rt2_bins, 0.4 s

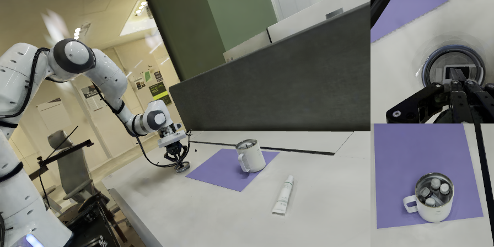R 568 216 26, -3 1 -100, -90 44 3, 3. Camera 180 -693 407, 48 86 -19, 77 -51 -39

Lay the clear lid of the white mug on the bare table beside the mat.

0 128 128 121 128 128 128 254
